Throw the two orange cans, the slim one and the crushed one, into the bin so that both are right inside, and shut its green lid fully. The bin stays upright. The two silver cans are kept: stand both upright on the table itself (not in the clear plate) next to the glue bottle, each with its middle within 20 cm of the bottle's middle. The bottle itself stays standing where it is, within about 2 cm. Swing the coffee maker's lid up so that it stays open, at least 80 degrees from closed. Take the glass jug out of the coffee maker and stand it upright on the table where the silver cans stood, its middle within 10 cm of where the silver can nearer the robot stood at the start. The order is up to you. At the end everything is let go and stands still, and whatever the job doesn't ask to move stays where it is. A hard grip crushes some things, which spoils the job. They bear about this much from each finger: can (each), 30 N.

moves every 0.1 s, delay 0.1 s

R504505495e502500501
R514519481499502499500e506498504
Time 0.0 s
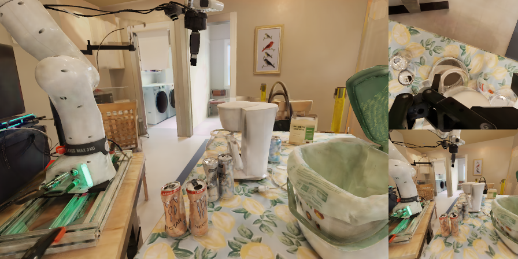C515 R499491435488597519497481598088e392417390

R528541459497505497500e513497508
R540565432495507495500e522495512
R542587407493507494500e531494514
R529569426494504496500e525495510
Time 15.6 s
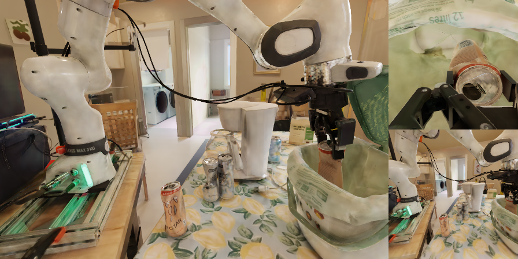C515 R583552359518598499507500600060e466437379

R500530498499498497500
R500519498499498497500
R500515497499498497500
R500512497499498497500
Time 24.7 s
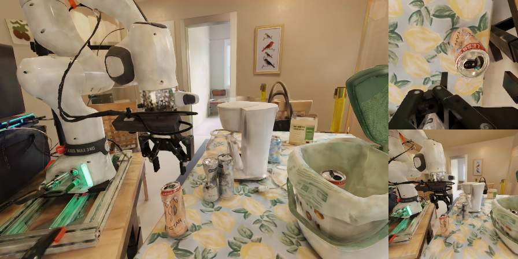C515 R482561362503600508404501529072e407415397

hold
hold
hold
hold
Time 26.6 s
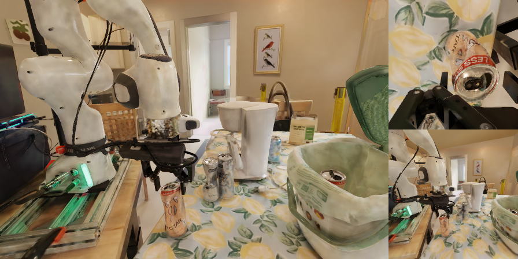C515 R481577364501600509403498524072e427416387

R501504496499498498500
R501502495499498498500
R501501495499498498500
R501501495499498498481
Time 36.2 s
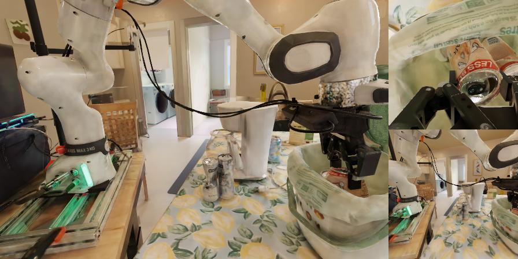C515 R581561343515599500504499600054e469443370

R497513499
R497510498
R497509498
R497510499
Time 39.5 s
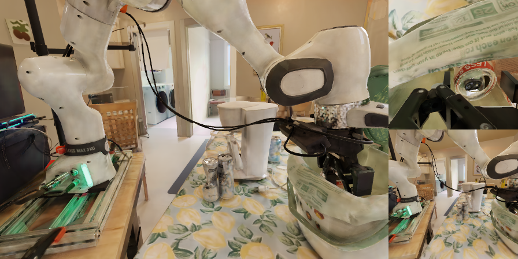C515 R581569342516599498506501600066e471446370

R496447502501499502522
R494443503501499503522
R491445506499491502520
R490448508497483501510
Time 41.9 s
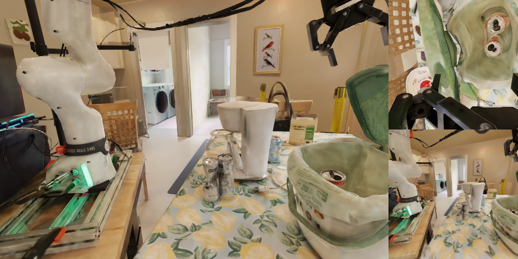C515 R587497351536593492411537526088e447424380

R543525497498479500500
R536532495500487500500
R530537494501493499500
R527539495501495499500
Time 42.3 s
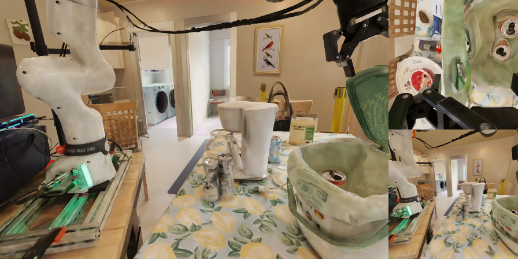C515 R595504351536593495407537508088e455429377

R512533497501496498500
R497526499501497497500
R483520501501497496500
R470516501501497496500
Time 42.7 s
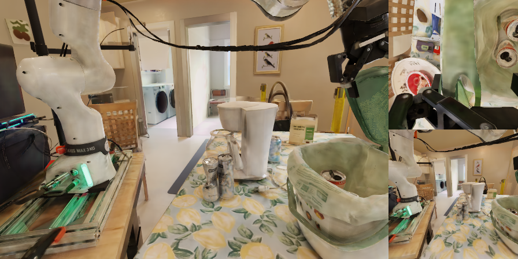C515 R598514351538593496408538507088e458432375

R462515501501498497500
R457514502501498497500
R457515503501498497500
R459518504501498496500
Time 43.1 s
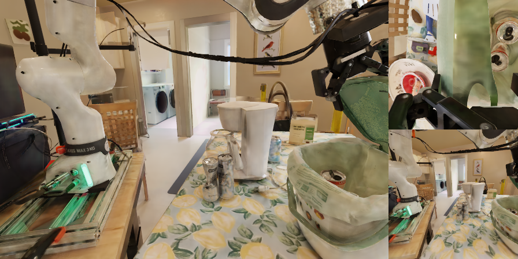C515 R589520351540591496409540506088e453428376

R464519504501498496500
R467520503501498497500
R472520503501499497500
R476520502501499497500
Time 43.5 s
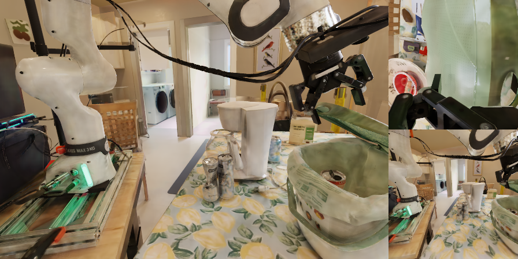C515 R579527352543590496410543506088e447425377

R479521502501499497500
R482522502501498497500
R482520501501498497500
R484516501
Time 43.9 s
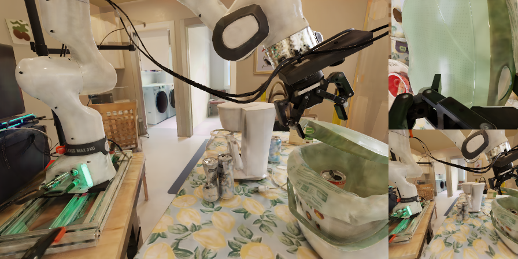C515 R573534352544590496410544506088e445424378

R488510500
R489501500
R490494500
R491490500
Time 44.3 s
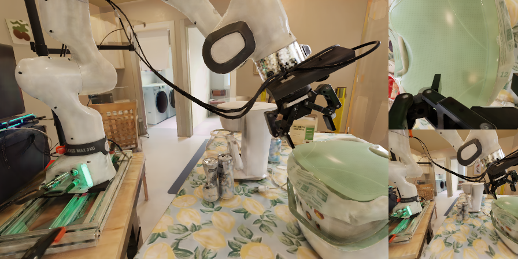C515 R568540353545589497411545506088e445423377

R491488500
R492489500
R492490500
R493491500
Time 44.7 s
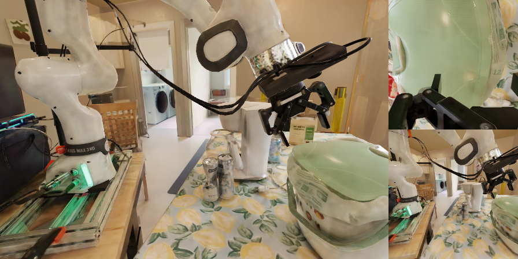C515 R564538353545589497411545506088e442422379

R495492500
R498493499
R501494499
R503495499
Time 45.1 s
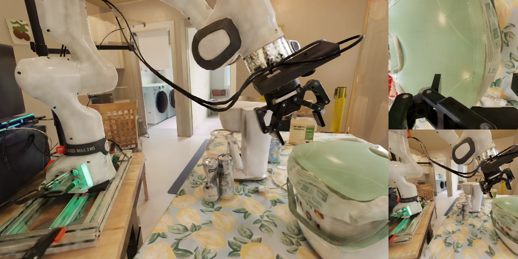C515 R562537353545589496411545506088e440421381

R504495500
R504495500
R504496500
R504496499
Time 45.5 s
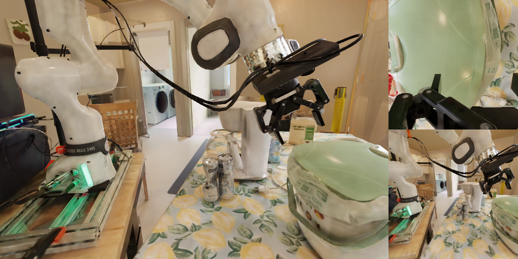C515 R562537353545589497411546505088e439421381

R503498499
R503498499
R503499500
R502500500
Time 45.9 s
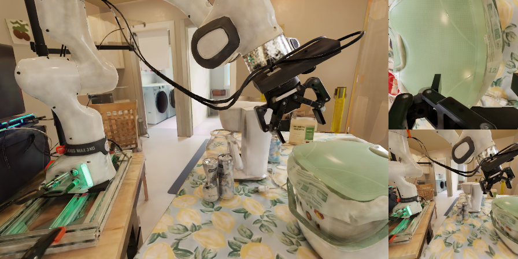C515 R562536353546589497411546505088e439420381

hold
R501502501
R501502501
R501502501
R501502501
R501502501
R501502501
R501502501
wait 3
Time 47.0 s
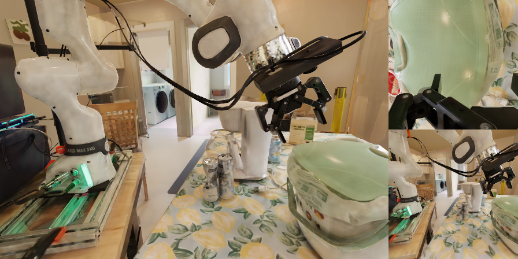C515 R563536353546589497411546505088e439421381

hold
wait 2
R496492503500504501491
R493485505501507502491
R483483512503514504492
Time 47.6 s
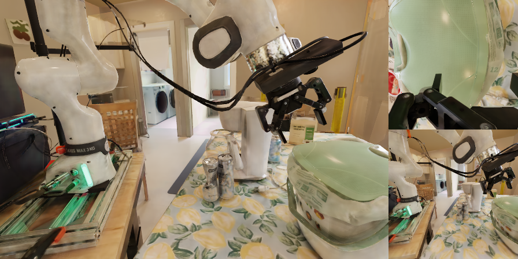C515 R563536353546589498411546506082e439420381

R473481518504520505500
R464486523504524506500
R456493525504526506500
R452501525504527507500
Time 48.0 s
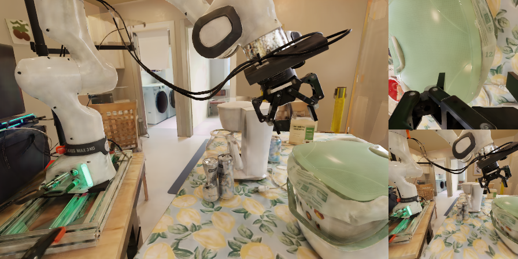C515 R560533359541591496412540524078e436419385

R451506524504527507500
R452510523504527506500
R454512524503527506500
R455514524503527506500
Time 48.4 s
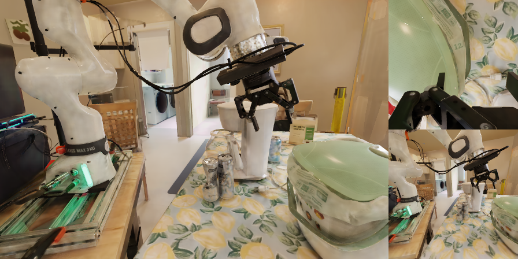C515 R549536367532594493418531548078e430417391

R456514524503527506500
R456514523503527506500
R457514522503526505500
R457514521503526505500
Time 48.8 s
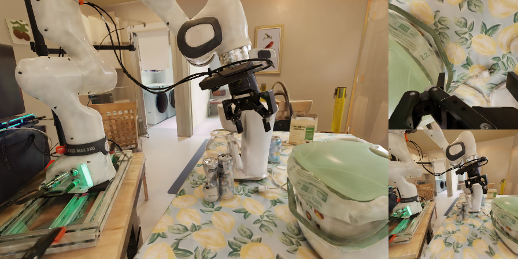C515 R539541376523597492431522569078e427416395

R458515522503527505500
R458515523504527505500
R459515524504527505500
R459515523504527505500
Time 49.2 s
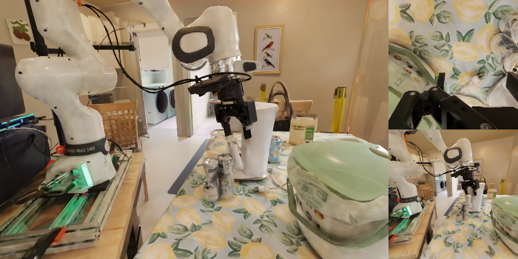C515 R530546382515598492447515584078e425416398

R459516523504527506500
R469510515502520504500
R472510513502519503500
R474509511502518502500
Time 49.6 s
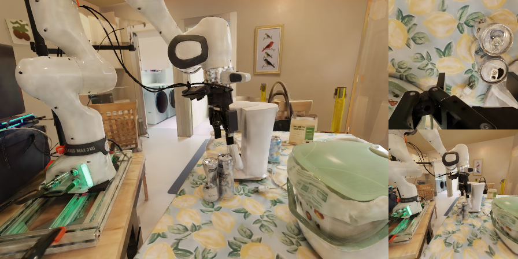C515 R521552390507600495468507594078e424416400

R474509511502517503500
R478506508500513502500
R481506506500511502500
R483506505500510501500
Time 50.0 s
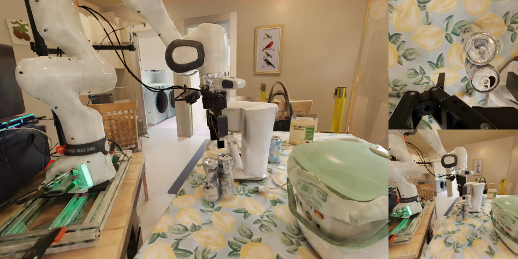C515 R516555394503600498483502598078e424416400

R484506505500510501500
R485506505500509501500
R486506505500509501500
R487507504500508501500
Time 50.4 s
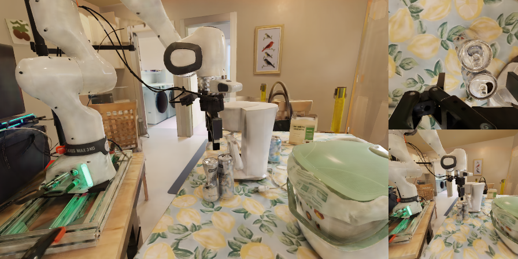C515 R513557395501600499490501600078e424416400

R488507504500508501500
R489507504500507501500
R491505503500506500500
R493504502500504500500
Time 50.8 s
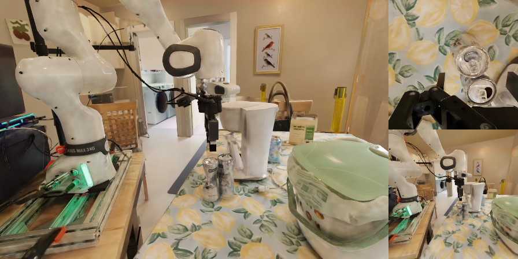C515 R511558396499600500496500600078e424416401

R494503501500503499500
R494503501
R494503501
R496502500
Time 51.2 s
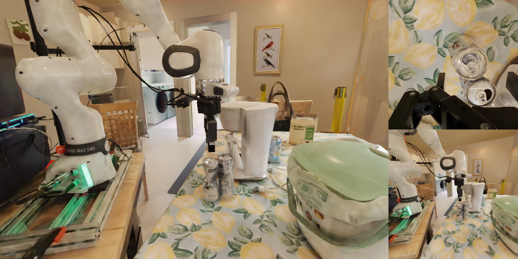C515 R510559397499600500497500600078e424416401

hold
hold
R500498499
R500498499
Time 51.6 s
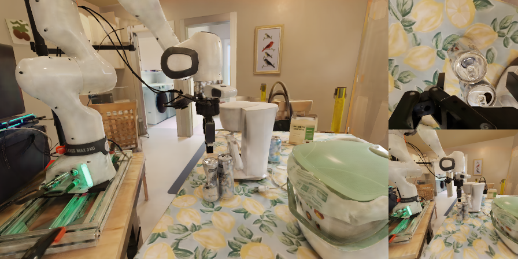C515 R510560397499600501499499600078e424416401

R500498499
R500498499
hold
hold
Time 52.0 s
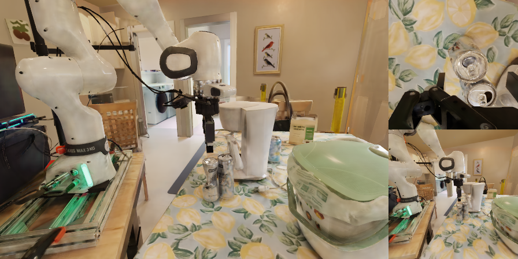C515 R510559397500600500499500600078e423416401

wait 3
R500508500
R500516500
R500524500
R501531500
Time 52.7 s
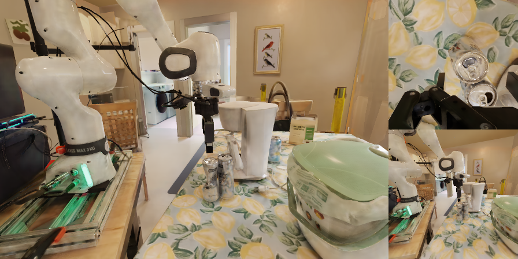C515 R509560397501600499499501600078e424416401

R502534500
R504534500
R505531500
R505528500503500501500
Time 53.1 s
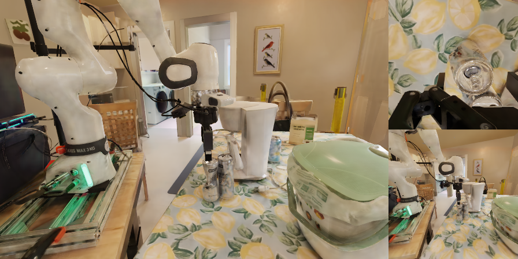C515 R508567397501600497499503600078e430417396

R506524499
R507521498
R507517498
R508514498
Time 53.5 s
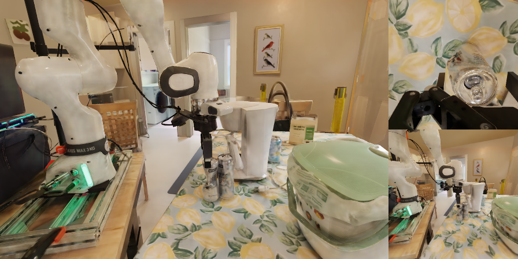C515 R508573397501600498499502600078e436418390

R508511499
R508508499
R507506500
R507505500
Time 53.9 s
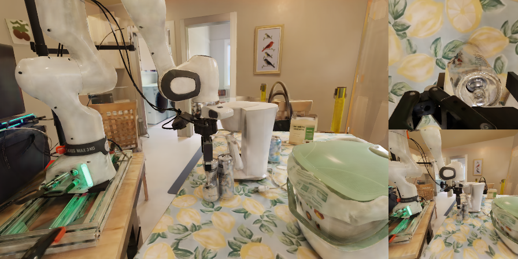C515 R508575397500600499499501600078e439419388

R506505499501499501483
R506505499501499501483
R505505499501500501485
R503504500
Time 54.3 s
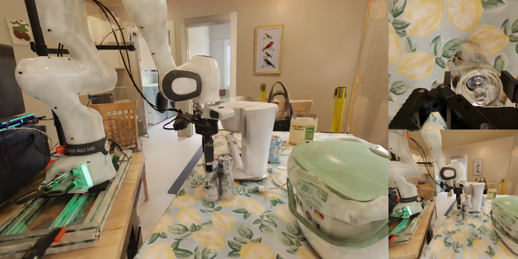C515 R509575397501600499499501600063e440420387

R500503500
R497504501
R493498498
R490492496
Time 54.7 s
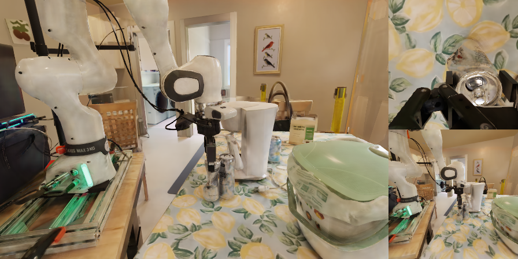C515 R511575397501600500499500600061e440420386

R490480495
R489469495
R489454492497498501500
R488444490496497500500
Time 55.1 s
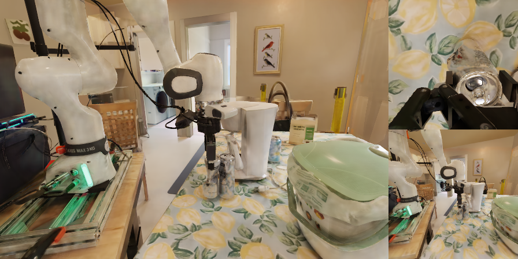C515 R511572398500600504501496600061e437419389

R488453489495497500500
R488467491495497500500
R488481494496497500500
R487492496498498501500
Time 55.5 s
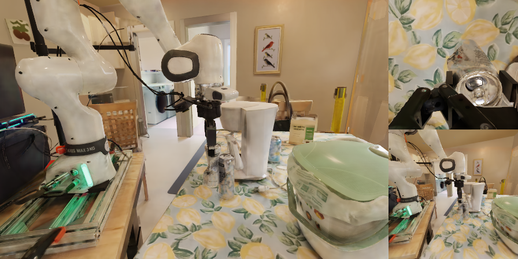C515 R511561396501600501501499600061e426416399

R487496497
R488497498
R491496498
R494496498
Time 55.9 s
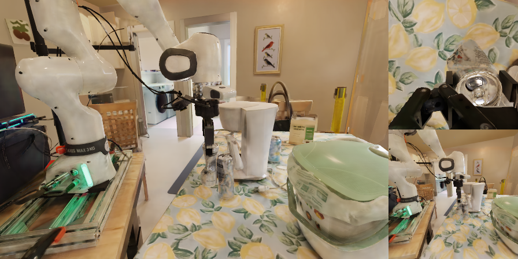C515 R509560396500600501500499600061e424416401

R497496498
R499498498
R501500498
R501501499
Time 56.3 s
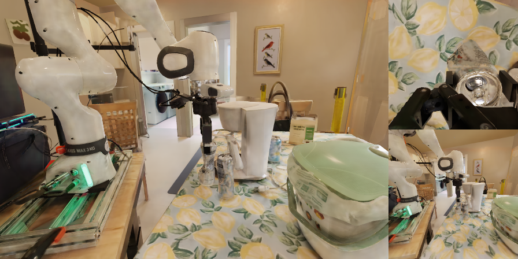C515 R507559396500600499499501600061e421415403

R502502499
R502502500
R502502501
R502502501
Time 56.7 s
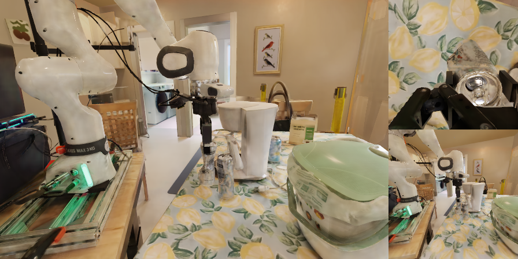C515 R507559395500600499499501600061e421415403

R502502502
R502502502
R502502502
R502501501
R503500501
R503499500
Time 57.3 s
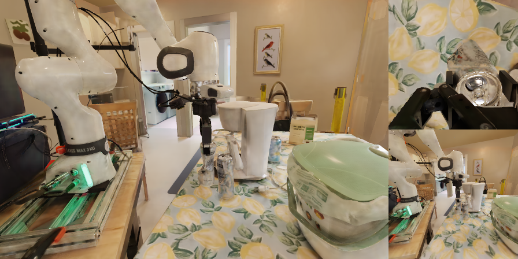C515 R507560395499600500499500600061e422416403

R503499500
hold
hold
hold
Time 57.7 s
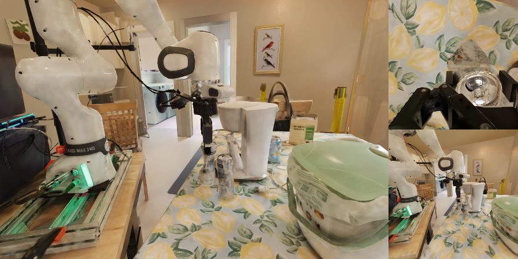C515 R508559396500600500499500600061e422416403

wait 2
R495500506
R490499514
R483499526
R477499537
R474498543499500499500
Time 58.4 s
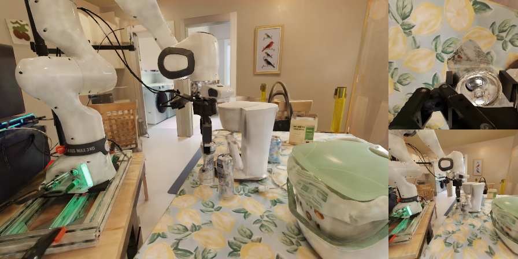C515 R507560399499600501498499600061e421416403

R473497543
R475496542497501498500
R476496541497502498500
R479497541497502498500
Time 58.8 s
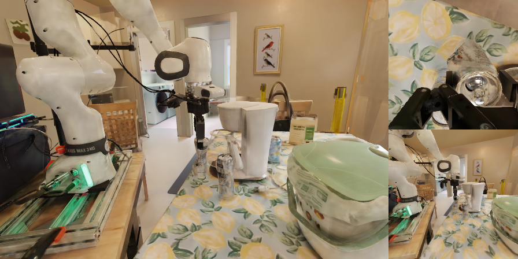C515 R501561413499600502495498600061e418416407

R481499541498503499500
R483500542498503499500
R485501543498503499500
R488501545499503499500
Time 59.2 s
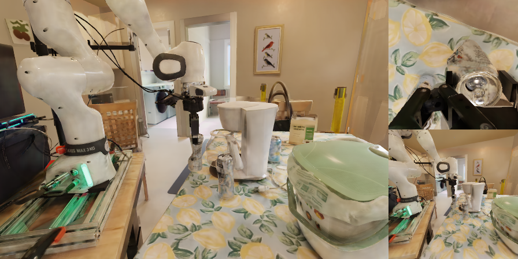C515 R497561426499600500495499600061e414416409

R492501547
R496502548
R499504549500502499500
R504505550
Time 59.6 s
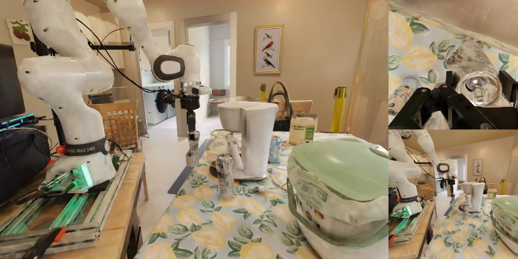C515 R494561438499600499495501600061e415416411

R508506550
R513506549503502500500
R516506550504502500500
R520506550505503501500
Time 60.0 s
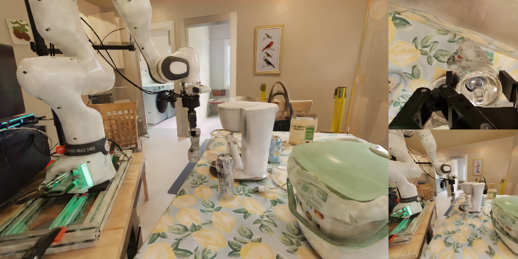C515 R497562451501600495493505600061e424417408

R521506551505503502500
R521506550505503504500
R520507548503503505500
R520507547501503504500
